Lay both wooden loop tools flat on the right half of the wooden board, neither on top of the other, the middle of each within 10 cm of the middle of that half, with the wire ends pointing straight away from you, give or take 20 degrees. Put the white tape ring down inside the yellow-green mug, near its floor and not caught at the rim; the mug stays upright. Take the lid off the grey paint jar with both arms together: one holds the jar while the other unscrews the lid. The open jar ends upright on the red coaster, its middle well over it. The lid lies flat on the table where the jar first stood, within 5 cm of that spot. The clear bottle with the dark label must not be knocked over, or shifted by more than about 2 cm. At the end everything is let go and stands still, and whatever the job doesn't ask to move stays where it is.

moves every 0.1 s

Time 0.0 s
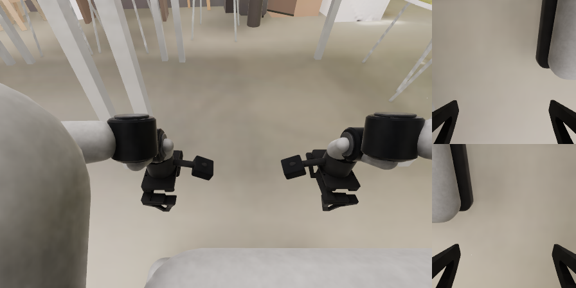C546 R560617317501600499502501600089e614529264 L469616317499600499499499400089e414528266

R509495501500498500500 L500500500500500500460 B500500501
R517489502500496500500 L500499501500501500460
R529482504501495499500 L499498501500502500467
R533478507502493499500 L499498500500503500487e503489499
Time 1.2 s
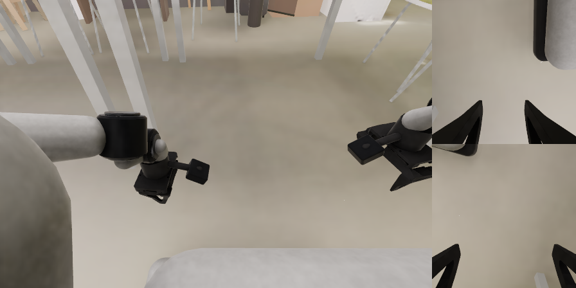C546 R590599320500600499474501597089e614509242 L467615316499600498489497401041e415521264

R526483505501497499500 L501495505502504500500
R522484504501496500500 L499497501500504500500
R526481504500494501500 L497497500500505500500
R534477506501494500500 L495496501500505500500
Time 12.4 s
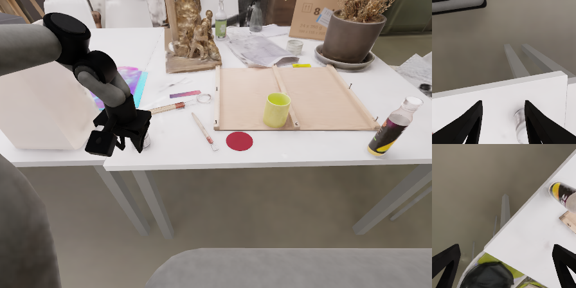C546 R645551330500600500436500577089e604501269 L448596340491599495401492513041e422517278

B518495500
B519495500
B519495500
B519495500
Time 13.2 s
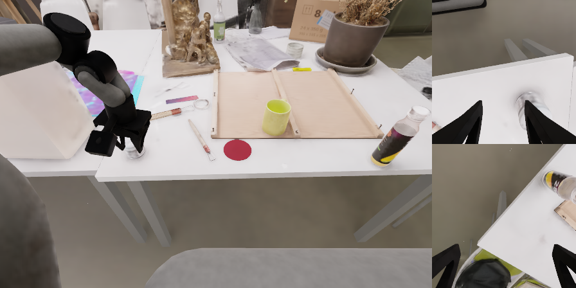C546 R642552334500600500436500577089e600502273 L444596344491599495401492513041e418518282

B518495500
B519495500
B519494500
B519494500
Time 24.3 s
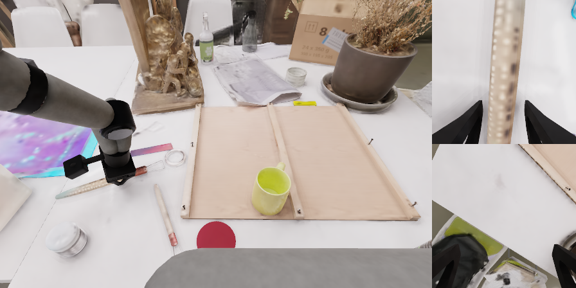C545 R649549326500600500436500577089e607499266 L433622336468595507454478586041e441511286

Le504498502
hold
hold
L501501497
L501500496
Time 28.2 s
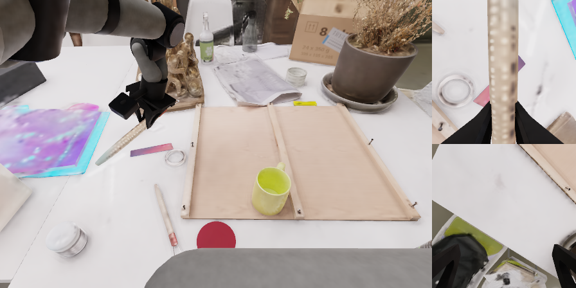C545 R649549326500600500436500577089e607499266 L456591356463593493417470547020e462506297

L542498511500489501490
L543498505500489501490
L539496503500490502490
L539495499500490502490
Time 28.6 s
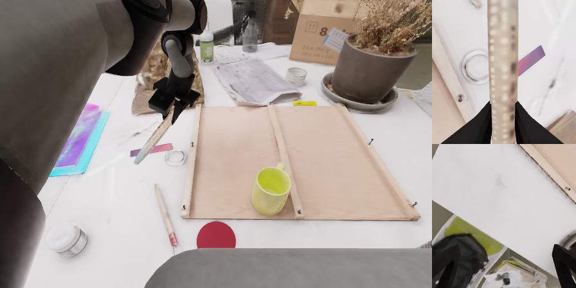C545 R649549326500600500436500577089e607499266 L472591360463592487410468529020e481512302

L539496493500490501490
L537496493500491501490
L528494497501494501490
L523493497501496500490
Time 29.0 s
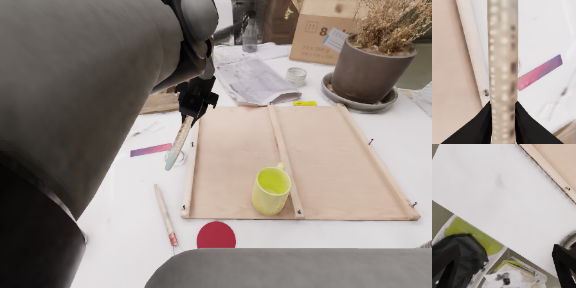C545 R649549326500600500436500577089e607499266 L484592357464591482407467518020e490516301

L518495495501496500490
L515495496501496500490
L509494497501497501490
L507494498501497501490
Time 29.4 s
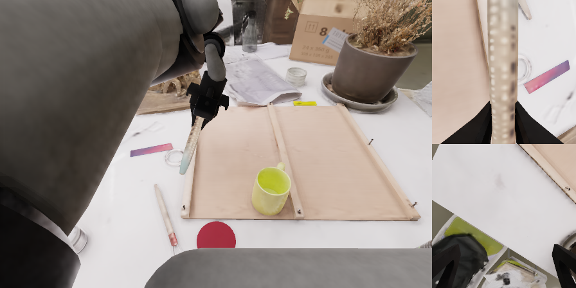C545 R649549326500600500436500577089e607499266 L490592354464591480407466514020e489514300

L507495498e492490499
L505495499501498500490e491491500
L503495500501497500490
L502495500501497500490
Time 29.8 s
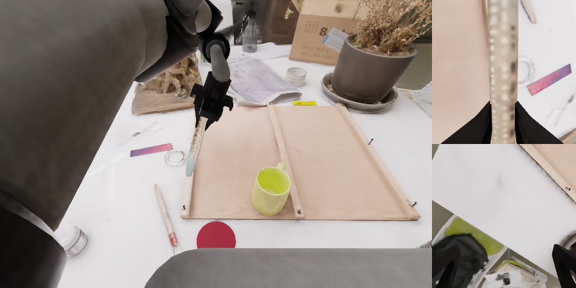C545 R649549326500600500436500577089e607499266 L493592353464591479407466511020e487512300

L506495499
L505495499501499500490
L503495501e492494500
L501495501e491495500
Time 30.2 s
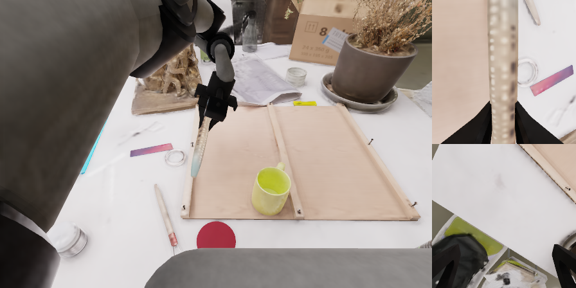C545 R649549326500600500436500577089e607499266 L495591353464591479407466511020e487511300

L498496501
L497496502
L500497501
L503497501
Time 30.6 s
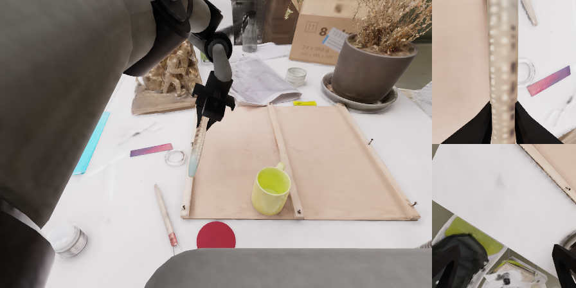C545 R649549326500600500436500577089e607499266 L493591353463591479407465510020e485511300

L502497501
L503497501
L501498500
hold
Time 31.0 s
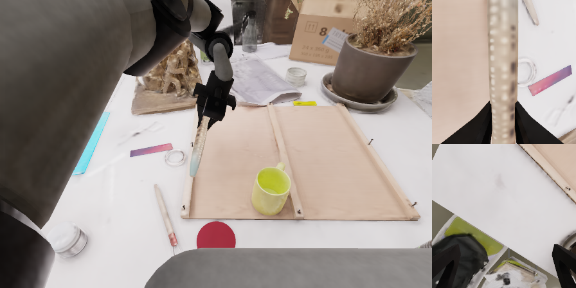C545 R649549326500600500436500577089e607499266 L494591353464591479407465510020e486510300

hold
hold
B501494500
B502489500
B503485500
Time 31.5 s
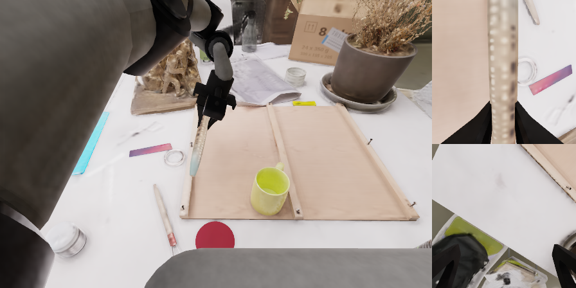C545 R649549326500600500436500577089e607499266 L494591353464591479407465510020e486510300

B504482500
B504482500
B504481500
B504481500
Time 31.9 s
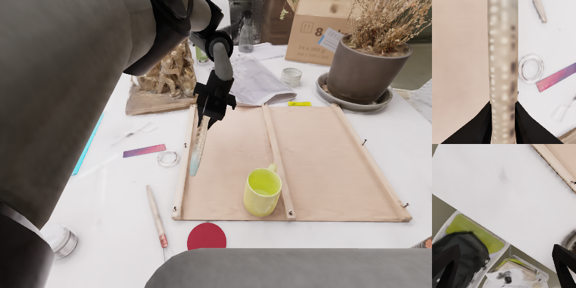C546 R647553328500600500435500576089e606504268 L492595353464591479407465509020e484514300

B504481500
B504481500
B504482500
B504482500
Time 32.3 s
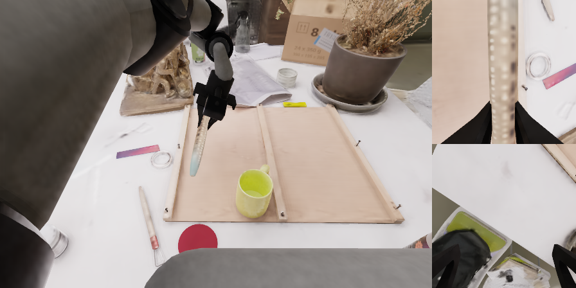C546 R646552326500600500437500577089e603502266 L491594353464591479407465510020e482513301

B504482500
B504481500
B504481500
B505481500
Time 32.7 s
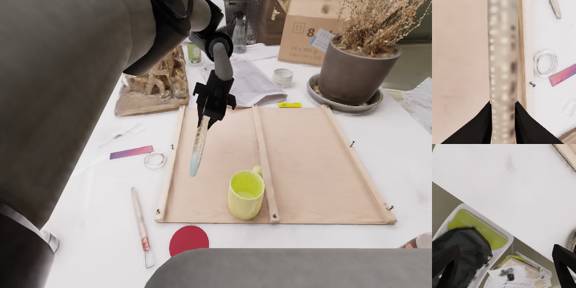C546 R646551329500600500436500576089e604501268 L490593354464591479407465509020e482512301

B505481500
B505481500
B504481500
B504482500
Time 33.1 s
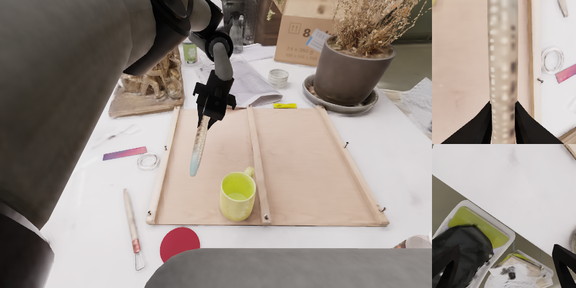C546 R645551328500600500436500577089e603501268 L490593355464591479407465510020e482512302

B504482500
B504482500
B504481500
B504481500
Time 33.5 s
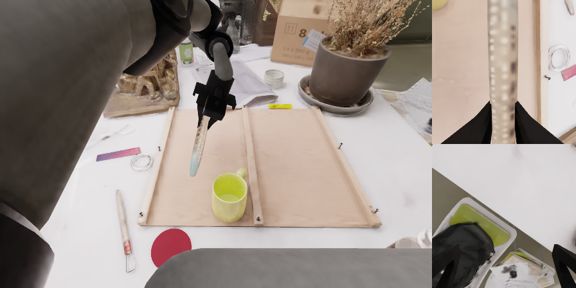C547 R641550326500600500436500577089e599500266 L486591353464591479407465510020e478511300

B504481500
B504481500
B504481500
B504482500
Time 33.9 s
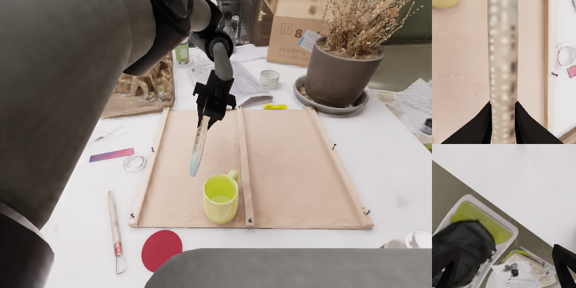C546 R644550331500600500436500576089e602501271 L488592356464591479407465509020e480511303

B504482500
B504482500
B504481500
B505481500
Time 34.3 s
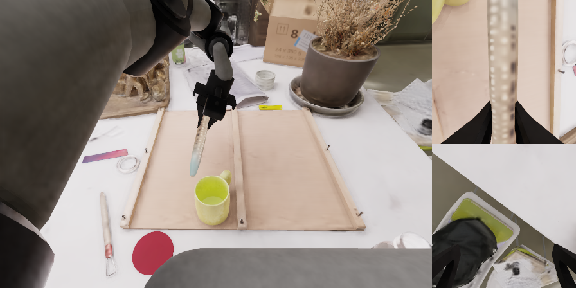C546 R646551329500600500436500577089e604501269 L491593355464591479407465509020e483512302

B505481500
B505481500
B504481500
B504482500
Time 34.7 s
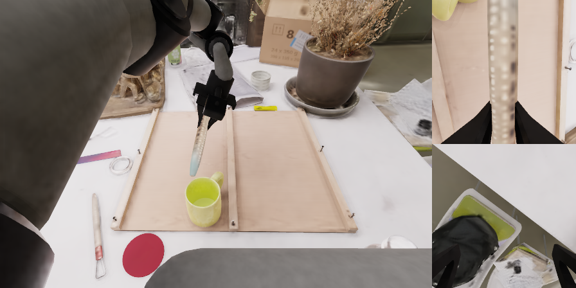C546 R649552329500600500435500576089e608502269 L494593354464591479407465509020e486513302

B504482500
B504482500
B504481500
B504481500
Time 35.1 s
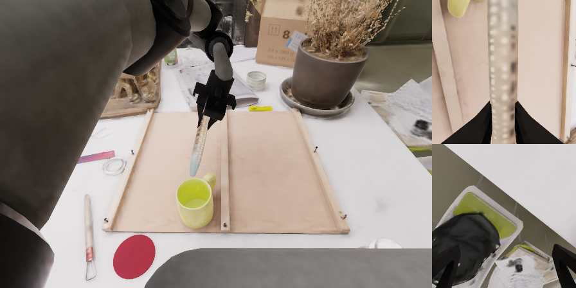C545 R645549332500600500436500576089e603499271 L490590357464591479407465509020e482510304

B504481500
B504481500
B503486500
B503491500
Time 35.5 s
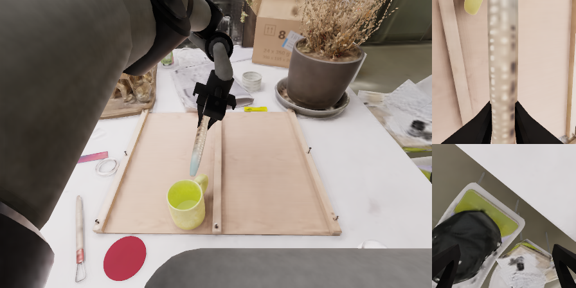C546 R643553324500600500436500577089e601503264 L488594351464591479407465510020e480514298

hold
hold
hold
hold
L509499499
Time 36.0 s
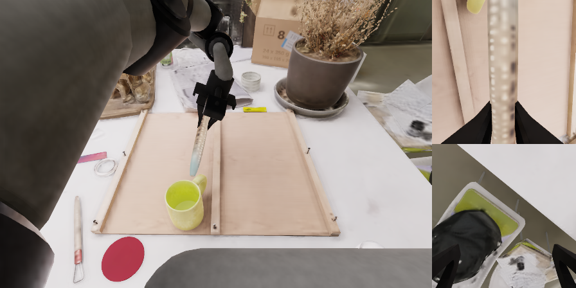C546 R643553324500600500436500577089e601503264 L488594351464591479407465509020e480514298

L518499497500499500490
L529500495
L537501493500500500490
L534501494e509500500
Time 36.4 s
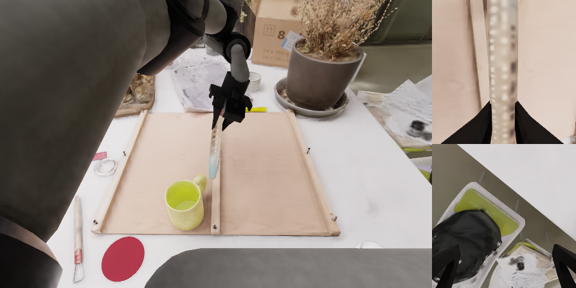C546 R643553324500600500436500577089e601503264 L500595349466591478406466507020e484514298

L531506494500500500490e509504502
L529513495500499501490
L529517493499499502490
L526524493
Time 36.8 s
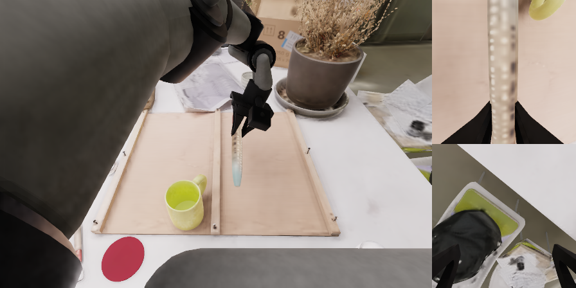C546 R643553324500600500436500577089e601503264 L511600347465591478406465505020e488517298

L521529496499499500490
L518532496499498500490
L513532496
L508529498
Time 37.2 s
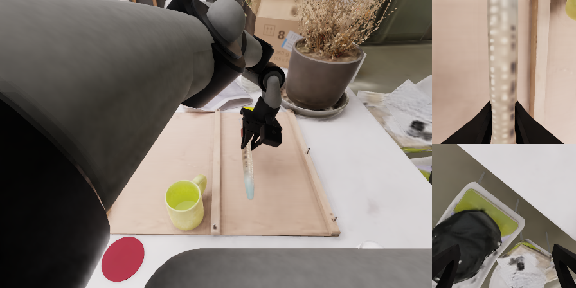C546 R643553324500600500436500577089e601503264 L517612346465591477406465504020e492525300

L503525499500499499490
L501520499
L501514499
L501511500
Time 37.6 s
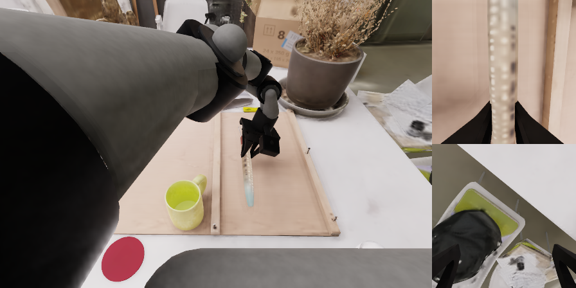C546 R643553324500600500436500577089e601503264 L518619346466591476406466503020e494530301

L501511500
L501510500
L501508499
L501506499
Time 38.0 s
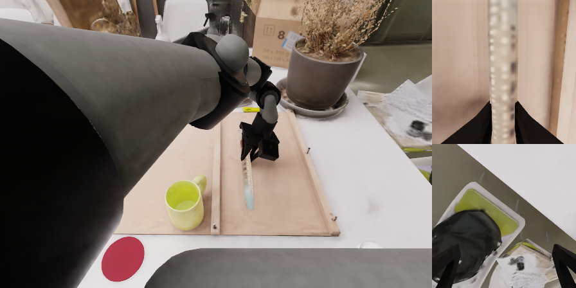C546 R643553324500600500436500577089e601503264 L518622346466591476406466503020e494533301

L500506500
L500506500
L501507500
L501504500
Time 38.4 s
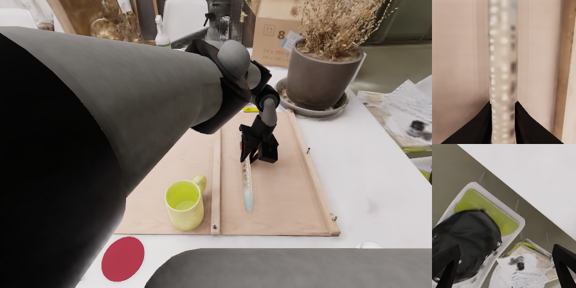C546 R643553324500600500436500577089e601503264 L518624346466591476406466502020e495534301

L501502499
hold
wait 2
L501500500500500500515
L501500500500501500515
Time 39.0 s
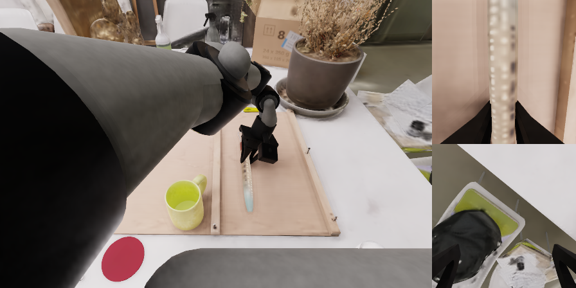C546 R643553324500600500436500577089e601503264 L517625346466591477406465502025e495535301

L501500499500500500513
L502501498
L502501499
L502501499
L502501498
L502501498
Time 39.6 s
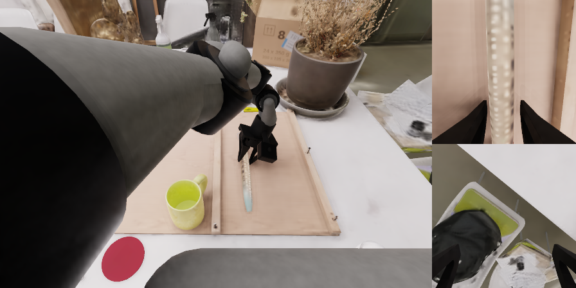C546 R643553324500600500436500577089e601503264 L517624347465591477406465502032e495535301

L502501499
L502501499
hold
L502501499
hold
L502501498
L502501498
L502501498
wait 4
L501501499500500496500
L501501499500500492500
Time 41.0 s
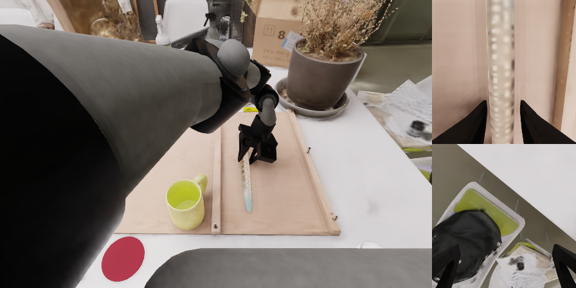C546 R643553324500600500436500577089e601503264 L517624347468592478405468502032e494534301

L503501499499500487500
L501500498499500484500
L500500498499500482500
L499498498499501481500
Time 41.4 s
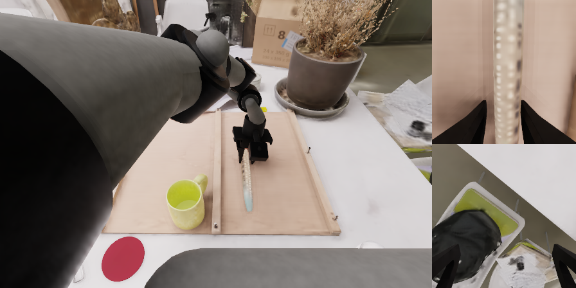C546 R643553324500600500436500577089e601503264 L519625347492597477400492501033e488531302

L497497498499501481500
L496497499499501482500e478497504
L494497500499501486500e480500504
L495498499498500488500
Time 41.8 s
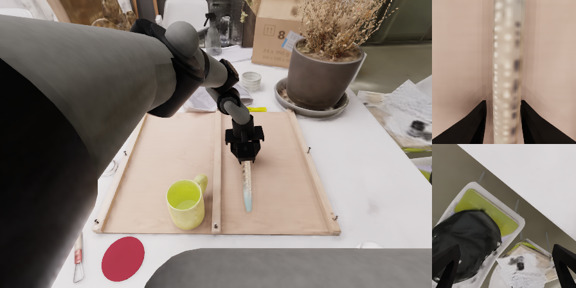C546 R643553324500600500436500577089e601503264 L519625347516596477402517502034e481530303

L496499498498501494500
L496499498
L496500496
L497500497
L497499498
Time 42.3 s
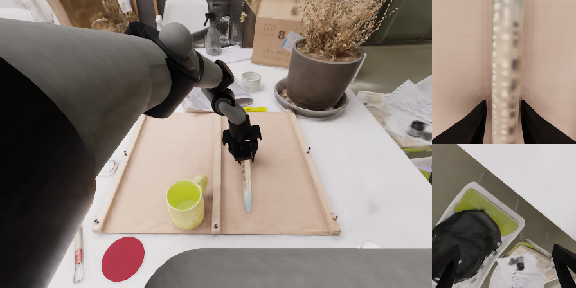C546 R643553324500600500436500577089e601503264 L519625347520595476402521502034e480531303

L497499497
L498500497
hold
hold
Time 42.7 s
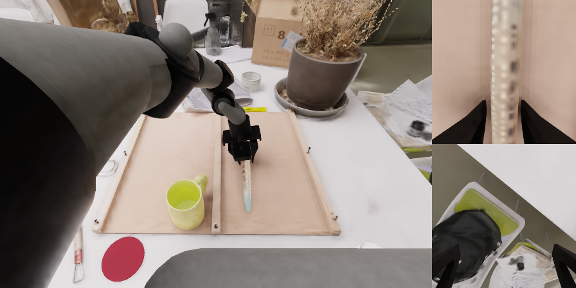C546 R643553324500600500436500577089e601503264 L519625347520595475402521502034e480531303

L499499499500500500466
L500499499500500500466
L499499501501500501480
L499499502501500501481
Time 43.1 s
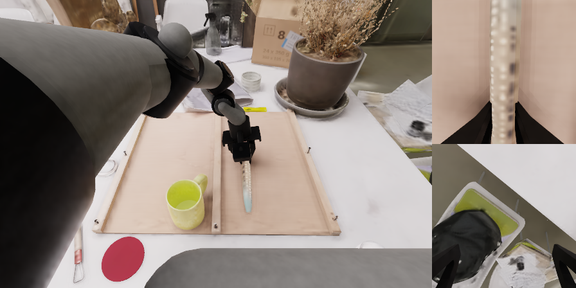C546 R643553324500600500436500577089e601503264 L519625346520595475402521503020e480531303

L500498501500500500481
L500498501
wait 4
L500499501501500503490
L500499501501500506490
L498499501501500512490
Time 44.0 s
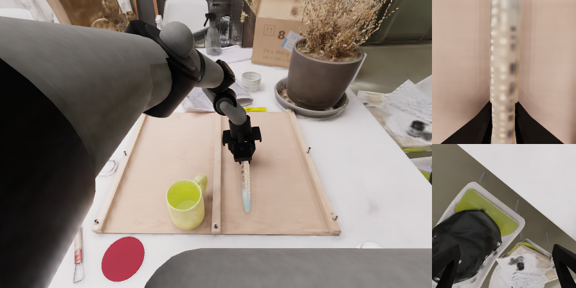C546 R643553324500600500436500577089e601503264 L518625346514596475401515502020e481530303

L500498500501500515490
L501497501501500516490
L501497502501500517490
L502498502501500514490
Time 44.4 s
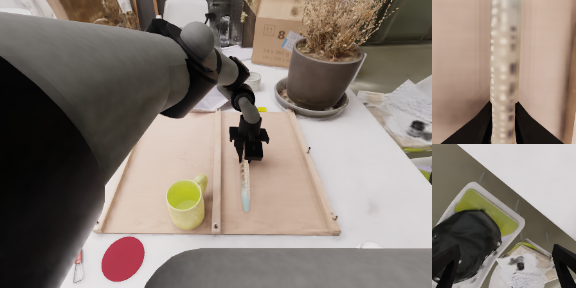C546 R643553324500600500436500577089e601503264 L517624346491597476400491503020e486530302

L503498500500500511490
L502499500500500506490
L502499501
L503498501
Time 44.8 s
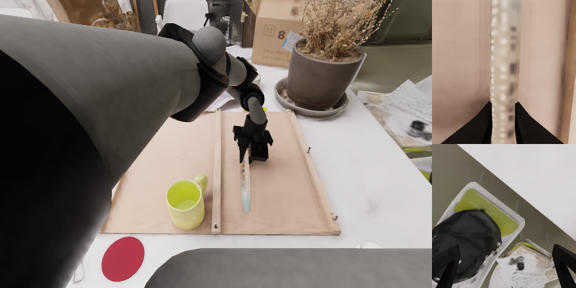C546 R643553324500600500436500577089e601503264 L517624346483596476401483504020e488531302

L502498501
L502499501
L502499501
L502499500
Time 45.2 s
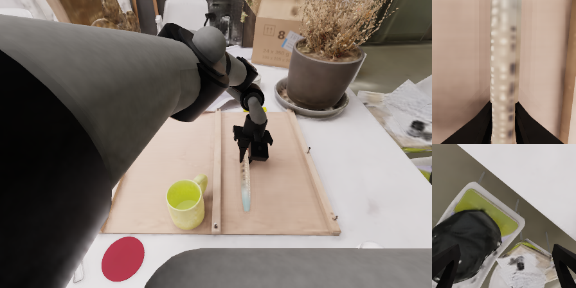C546 R643553324500600500436500577089e601503264 L517624346483596476401483503020e488531302

L502498500
L502499500
hold
hold
hold
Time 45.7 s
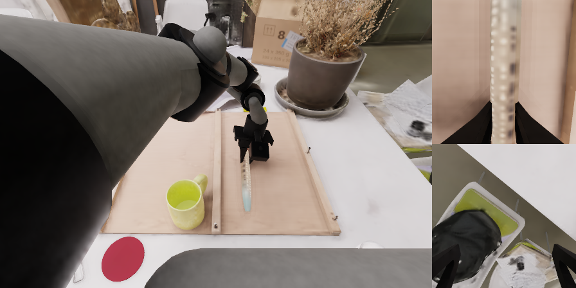C546 R643553324500600500436500577089e601503264 L518624346483596476401483503020e489531302

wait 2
L500499500500500502490
L499500500500500504490
L500501500500500507490
L500502500500500509490
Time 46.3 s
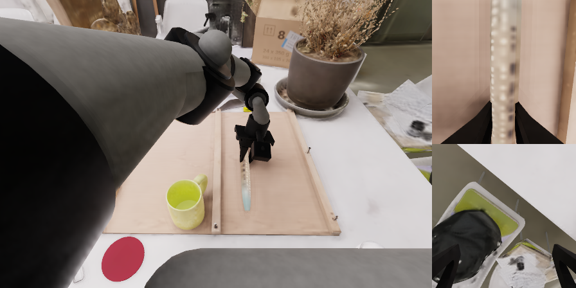C546 R643553324500600500436500577089e601503264 L517624347477594477403477503020e490532302

L501501499500500509490
L501501498500500508490
L500500499500500504490
hold
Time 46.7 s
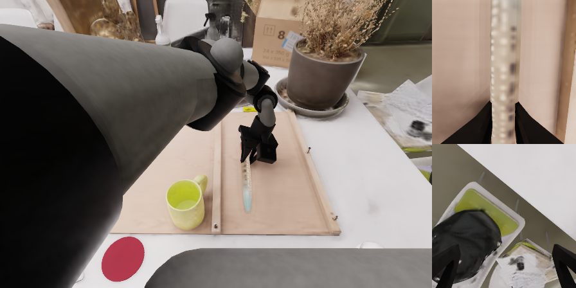C546 R643553324500600500436500577089e601503264 L518625346469592477405469503020e493534301

hold
hold
L499500500500500500514
L499500500500500500514
L499500500500500500512
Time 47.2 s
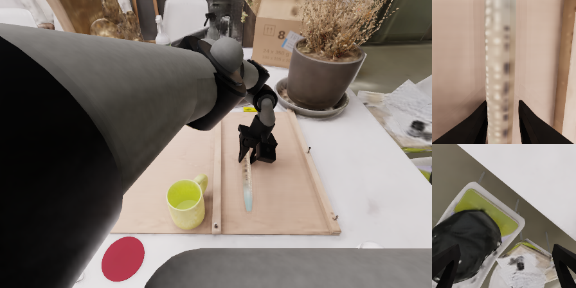C546 R643553324500600500436500577089e601503264 L517624347468592477405468503030e493534301

hold
hold
hold
hold
L501501499
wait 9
L501501499
L501501499
hold
L504491501
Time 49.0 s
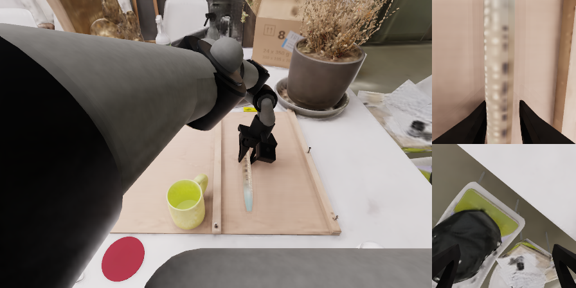C546 R643553324500600500436500577089e601503264 L518624346469592477405469503031e493533301

L507482503
L489476503501493499506
L471474501502487499506
L457479503504484499500
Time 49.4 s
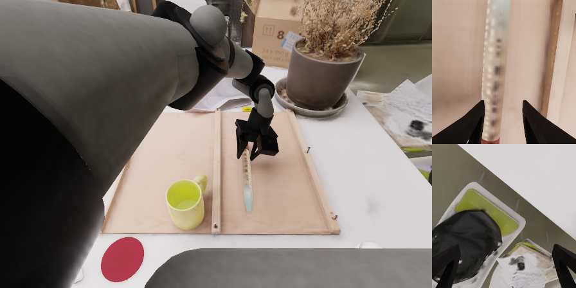C546 R643553324500600500436500577089e601503264 L517618345473593474404471495037e488526301

L456482504505484499500
L465486501503487499500
L468488499503487498500e468479493
L466489498504485498500e464479491
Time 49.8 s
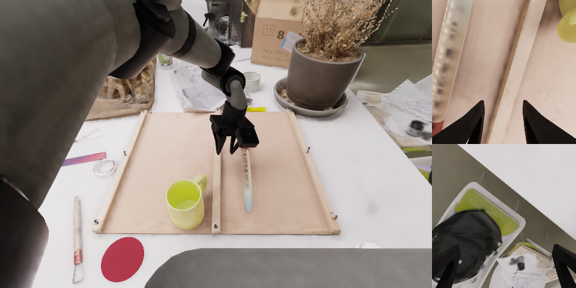C546 R643553324500600500436500577089e601503264 L501612344482595473408474471037e475515299

L467490499503487498500
L465490501504487499500
L463492498504486499500
L468493496503488499500
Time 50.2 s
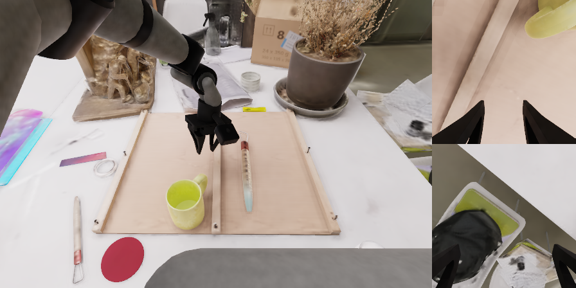C546 R643553324500600500436500577089e601503264 L487609344488596475414477454037e464508294

L467493499504487499500e469490487
L466494498504485498500e465492486
L466496497503487499500
L464498497503487500500
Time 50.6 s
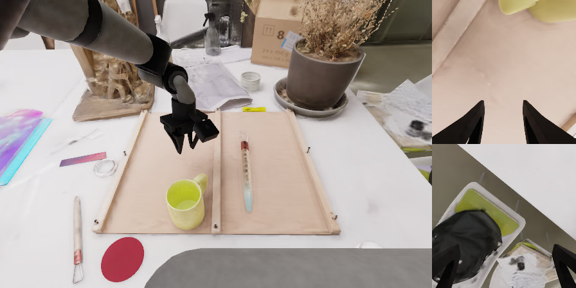C546 R643553324500600500436500577089e601503264 L475608343494597477424481437037e453505289

L465498496503486499500
L471497497504488499500e475496485
L466498497504487500500e472498483
L465498496504486499500
